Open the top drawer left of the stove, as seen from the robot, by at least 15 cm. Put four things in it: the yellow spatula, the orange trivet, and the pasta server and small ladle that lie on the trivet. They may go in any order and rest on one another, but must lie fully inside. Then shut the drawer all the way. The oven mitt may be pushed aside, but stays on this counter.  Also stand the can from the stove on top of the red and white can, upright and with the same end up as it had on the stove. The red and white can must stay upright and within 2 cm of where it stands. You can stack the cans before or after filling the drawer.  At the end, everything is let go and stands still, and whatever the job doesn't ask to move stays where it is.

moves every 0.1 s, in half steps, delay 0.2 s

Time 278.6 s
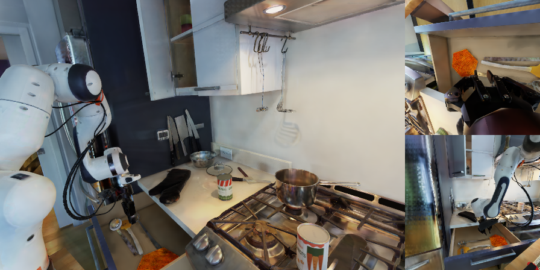C514 R404646449522594472441535573029e398489398

R403478508516504503494
R405478507516504503494
R407478508516504503493
R407480508518504504493
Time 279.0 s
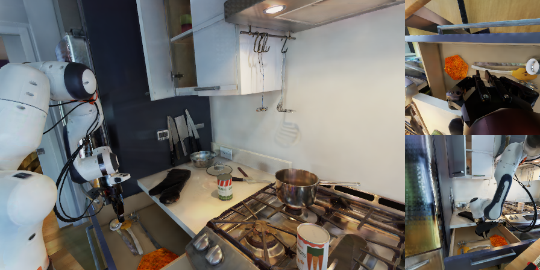C514 R389645452518596479440528575022e394488397

R407480508518504504495
R407482503518504504494
R406484501515504505494
R406484496515504505494
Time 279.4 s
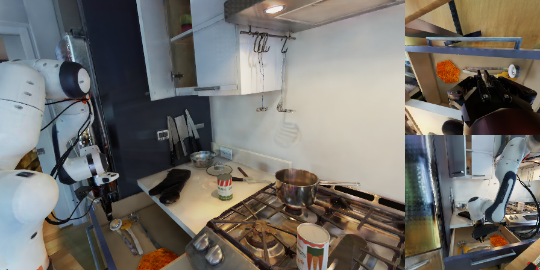C514 R374643455514598488439519577015e390486396

R407488490514504507496
R407490481512504508500
R409492476511504510500
R412502470511504510500
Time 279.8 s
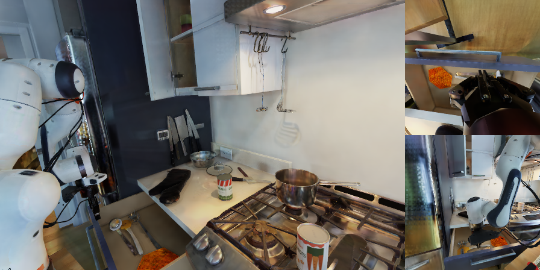C514 R359642455509599494438510578005e386486395

R414512467510504512500
R417520464508504511500e476510508
R440548473506504505490
R464568482506504501495
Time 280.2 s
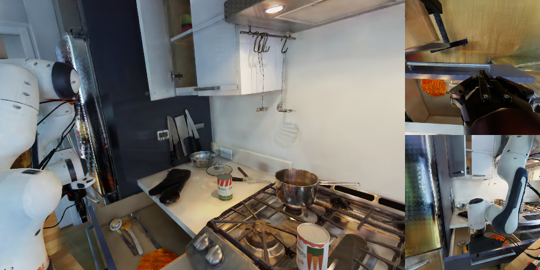C514 R345643451502600499438502578005e382486396

R484580492
R494578499
R496562507
R500550513
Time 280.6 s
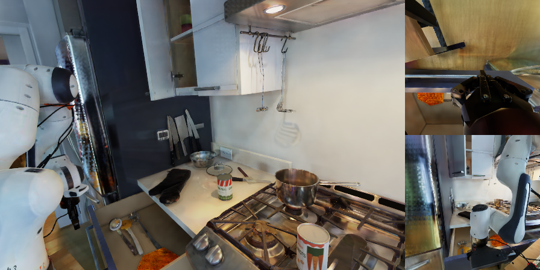C514 R341651447501600500439500579000e378490399

R505542518
R507536517504500495500
R508534515504500495500
R507534512
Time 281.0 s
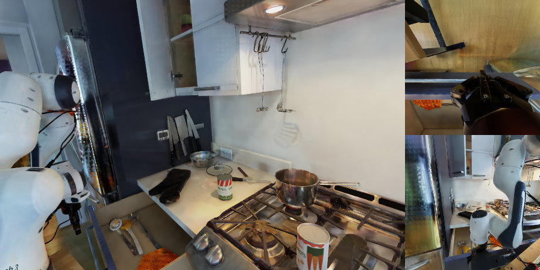C514 R341656449501600500439500579000e376494403

R506532510
R506532510
R506530510
R505524509
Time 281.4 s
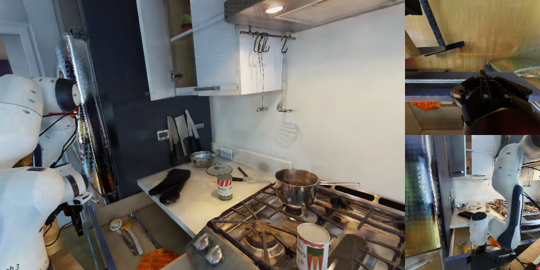C514 R342659449501600501439500579000e376497404

R503518508
R502514505
R500512504
R500512504
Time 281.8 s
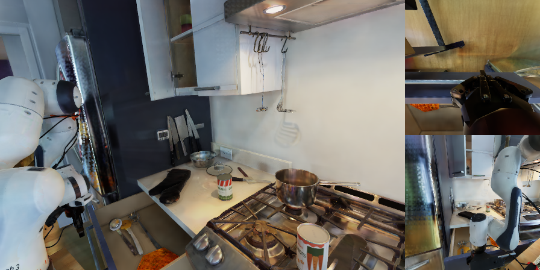C514 R343660450501600501439500579000e375498405

R501512503
R501512503
R501508503
R501504503
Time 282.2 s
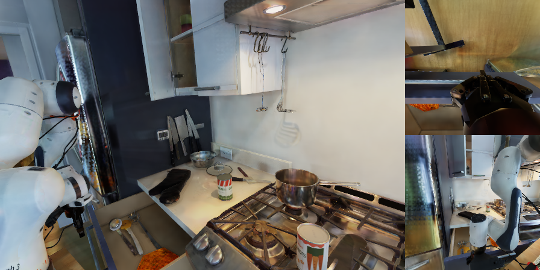C514 R343661450502600502439500579000e374499406

hold
hold
hold
hold
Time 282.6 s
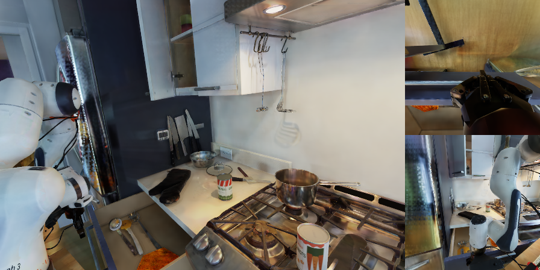C514 R343662451503600502439500579000e374500406

hold
R505498503
R512498508
R520498514
R527498518
R540500526503498495500
R551500536506498492500
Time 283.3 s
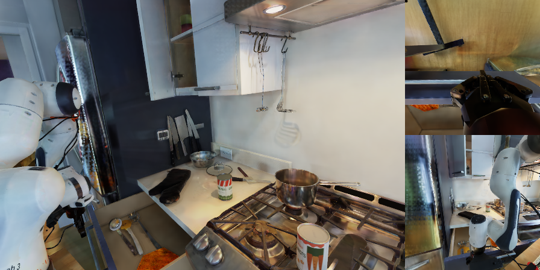C514 R344662452503600503440500580000e374500406

R575502552508498488500
R592502567510500485500
R595502569510500485500
R602502574511500483500
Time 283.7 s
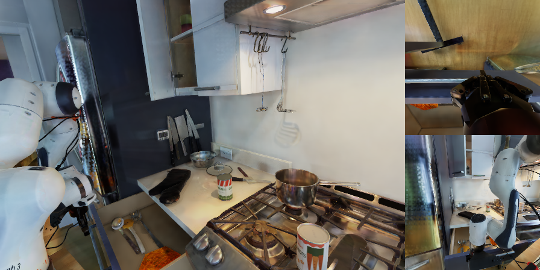C514 R348662455505600505439499579000e374500406

R604502575511502483500
R599502571510502485500
R597504570510500485500
R595504569510500485500
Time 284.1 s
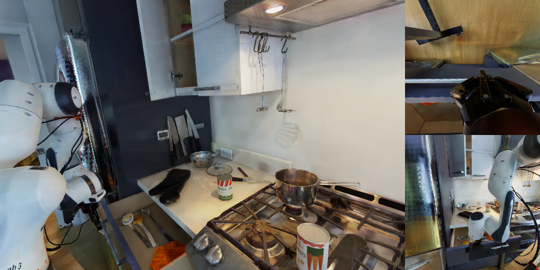C514 R361662465512599510439499579000e374501407

R592504567508500484500
R592504567508500484500
R593504570509500482500
R591504569510500485500
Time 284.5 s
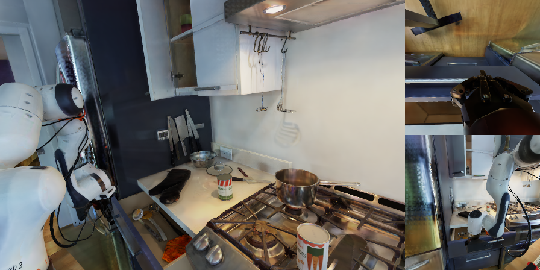C514 R372662473517597515439499579000e375504409

R595506571511500483500e510532520
R596506572511500483500
R595506571510502485500
R598506573510502485500
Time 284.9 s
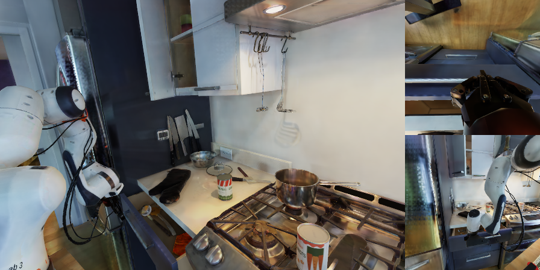C514 R383663482524595520438499579000e375507411

R599506575510502485500
R595504571510500485500
R587504567509500487500
R577504557507500490500
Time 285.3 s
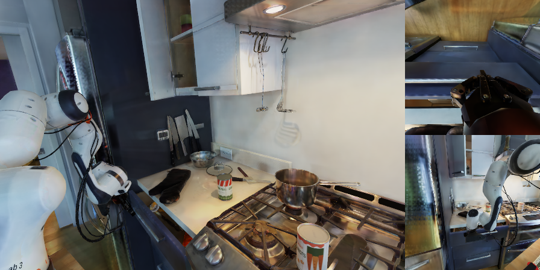C514 R394663490530592524439500579000e376511413

R563504549506500492500
R552504539503500495500
R544504533
R538504527502500496500
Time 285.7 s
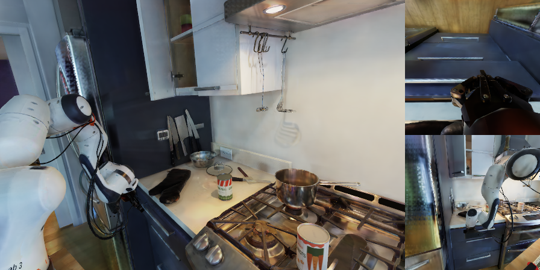C514 R403663497534590526439499579000e377515415

R530502521
R526502519
R526502519
R530500521
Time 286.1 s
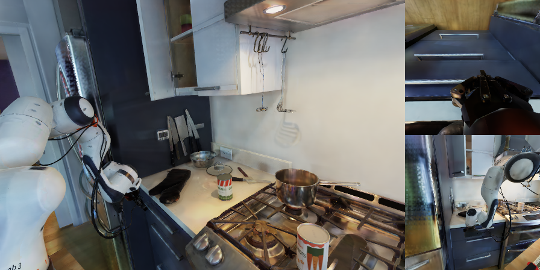C514 R406664499535590527440499580000e378516416

R533500523500496496500
R533498523
R530498521
R525498517
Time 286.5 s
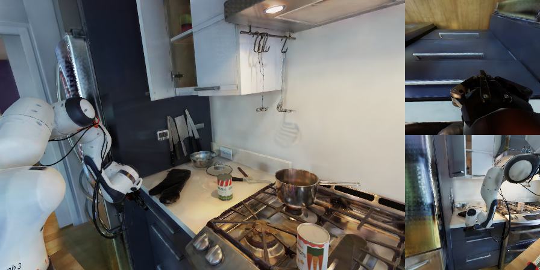C514 R407664500535590528440499580000e379517416

R522498515
R521498512
R519496511
R519496511
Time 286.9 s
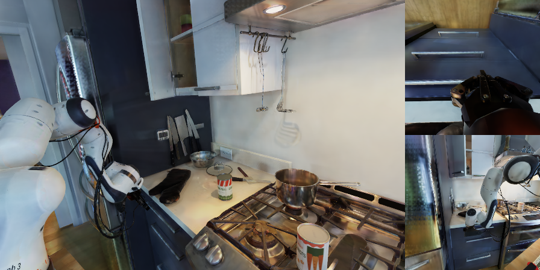C514 R408664501535589528440499580000e379518417

R517496511
R515496510
R511496505
R509496504
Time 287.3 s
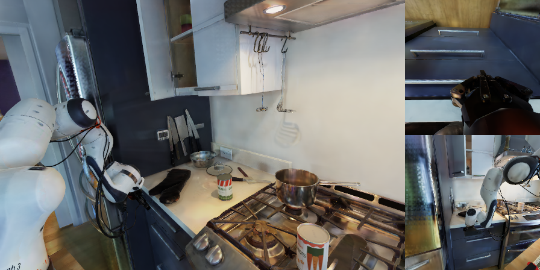C514 R409664501535589528438500579000e380518417

R509496504
R487472489501502498514
R465450472501502498506
R454412453497502501511
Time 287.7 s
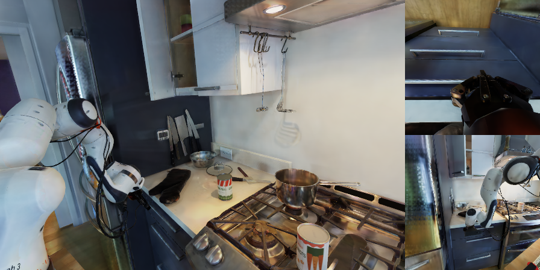C514 R409664502535589528438500579003e380517416

R448380432496504505500
R464348418490508511514
R472378420488506510507
R481374411484506514506
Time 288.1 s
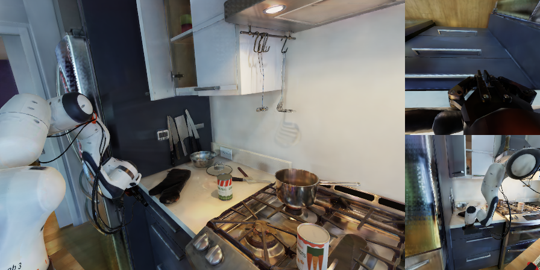C514 R405653501535589529438498579016e380509412

R488372405480506517508
R488360401480506519508
R485390412483504516514
R501394402484504514508
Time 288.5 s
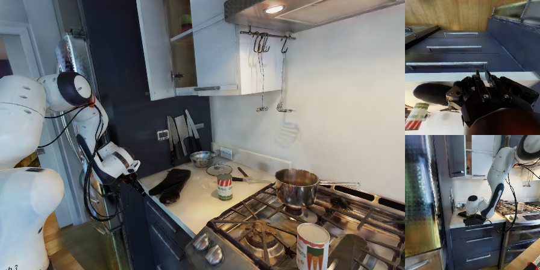C514 R407634496530592524441498580030e388493402

R516402390485506513506
R531424386486506511506
R543440390489506508506
R544456392492506507507
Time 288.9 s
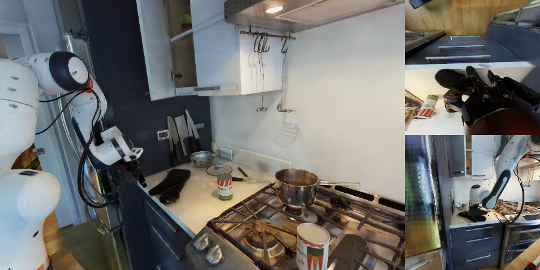C514 R414619489526594520442499582038e394482391

R522476409492506507500
R522484415493506505506
R526486419496504505506
R538486418496506505506
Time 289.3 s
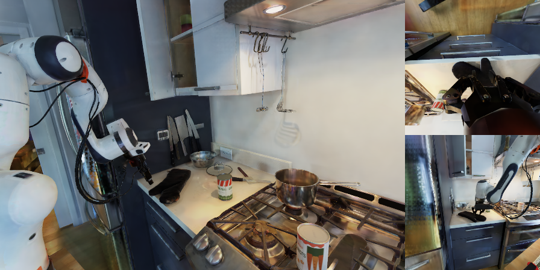C514 R425613480526595518445500583044e398476382

R529488427497504505500
R531486428500504504506
R532486429500504504506
R539486425500506504500
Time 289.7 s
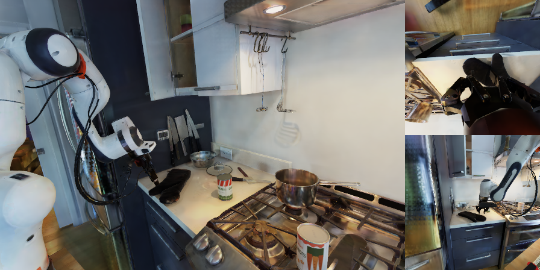C514 R435611472528595516447502585052e400474377

R527488435502504505500
R529488436502504505506
R530488434502504505506
R538486432502506505505
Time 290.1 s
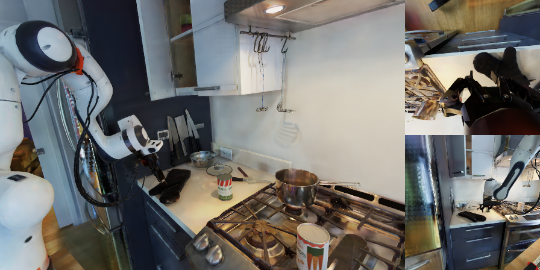C514 R445609466529595515449502586058e401472373

R525488441502504505500
R527488440502504505505
R527488440504504506505
R536488435504504506500
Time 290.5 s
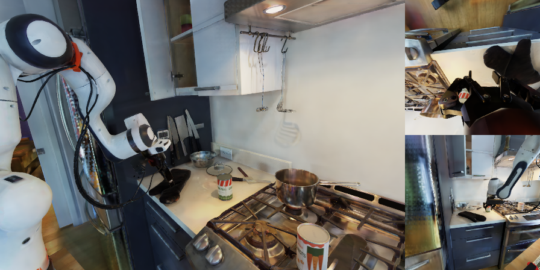C514 R456607459530594514451503587064e403471370

R523490444504504506500
R525490441502504505505
R525490441502504505505
R533488436504506506500
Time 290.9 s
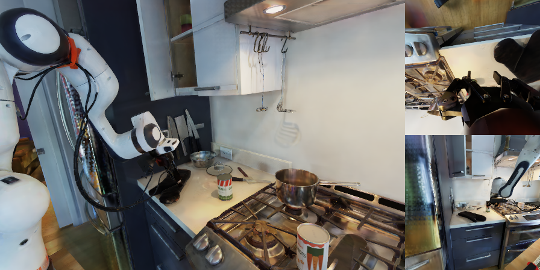C514 R466605452531594514453502588069e404470366

R522490446505504504500
R523490444505504504505
R524490443505504504505
R530490439505506504500
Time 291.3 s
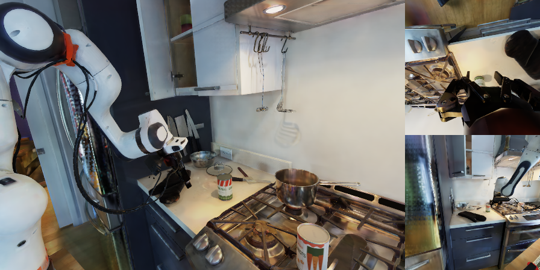C514 R476602445532594513455503589074e406470364

R518492449505504504500
R519492447505504504500
R520492445505504504500
R528492438505504504500
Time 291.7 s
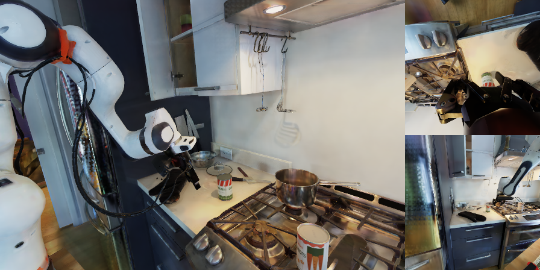C514 R486601437533594513458503590078e407469361

R517494448505504504500
R519492447505504504506
R520492445505504504506
R529490441505506503505
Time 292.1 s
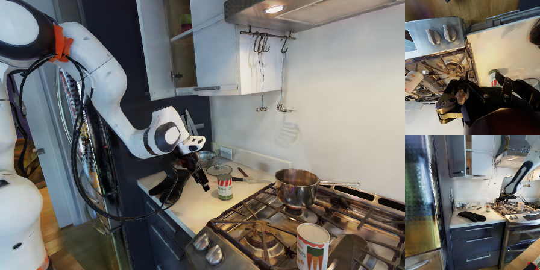C514 R495599429534593512460503591079e408469359

R518492453505504503500
R519492452505504503500
R522492451505504503500
R532490444505504503500
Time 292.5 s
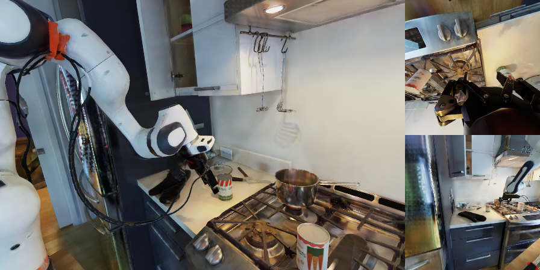C514 R503597420535593511462503593084e409469357

R522492455505504503500
R526492452505504503500
R527494453505504503500
R534494445506506501500
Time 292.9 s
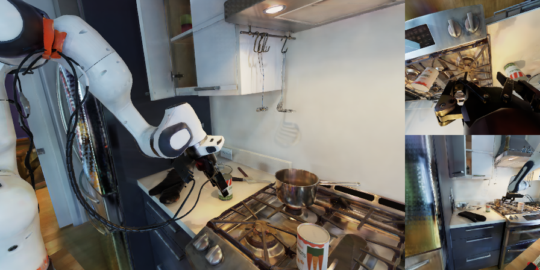C514 R511595411535593511464502593084e410469356

R526496457504504500500
R527498453504504502500
R530500452504504502500
R536500444504506502500
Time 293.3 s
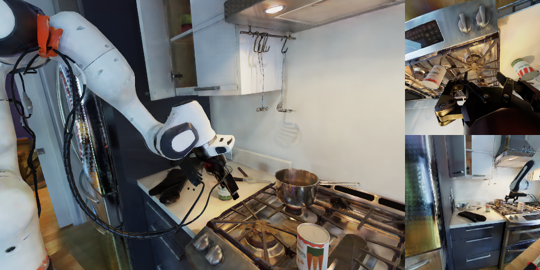C514 R519593402537592511467502594084e411469355

R528504456
R529506454502506501500
R530508452
R538506445504506502500
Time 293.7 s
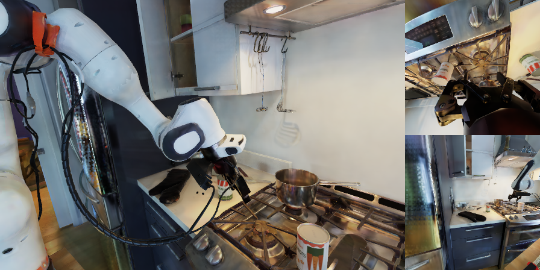C514 R526591393538592511469501595084e412469354

R528508456
R531508455
R534508454503504504500
R539508448503506504500
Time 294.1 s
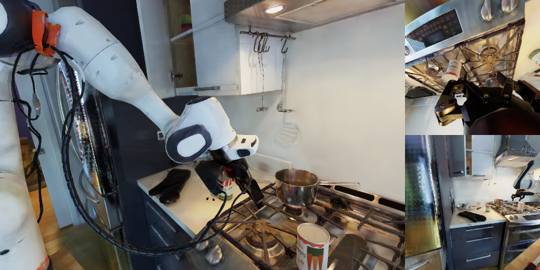C514 R534589383540591510471502596084e415470354

R527510462502504505500
R527510462504504506500e525508494
R529510463505504504500e528510494
R532508462505504504500
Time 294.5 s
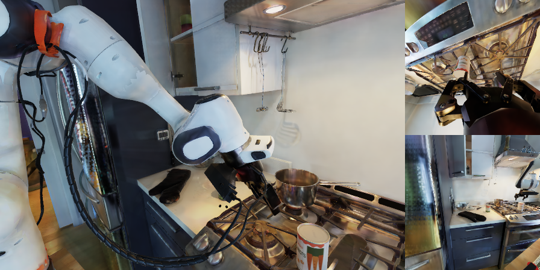C514 R541588373542590509474503597084e418471353

R528510465505504504500
R522512477505504507500
R513514491505502507500
R509514500505502507500
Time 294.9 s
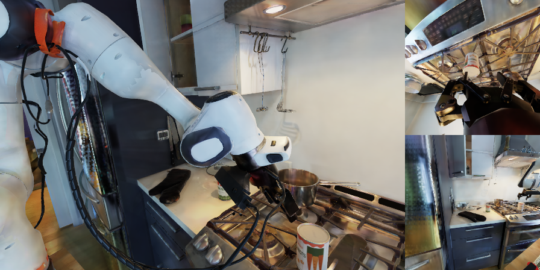C514 R548586363543590508477503597084e421472352

R505514504506502505500
R500516509506502505500
R497516510506500505500
R495516511506500505500
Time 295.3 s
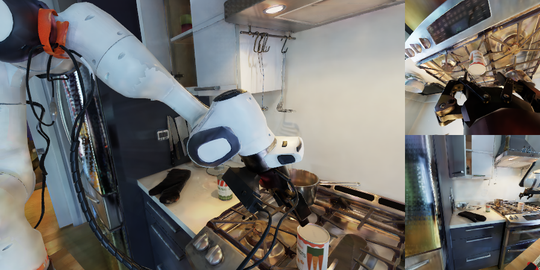C514 R552586360544590507478503597084e423473352

R495516511505500507500
R495516511505500507500
R492516516505500507500
R489516519506500505500
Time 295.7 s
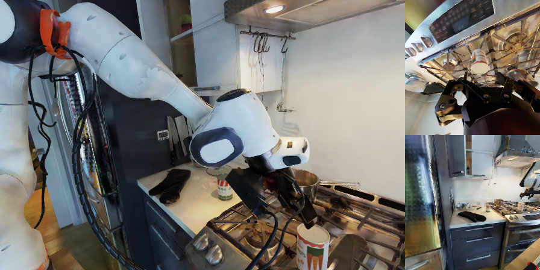C514 R554585357544590507478503598084e424474352

R484518523506500505500
R483518525508500506500
R483518525505500507500
R483518525505500507500
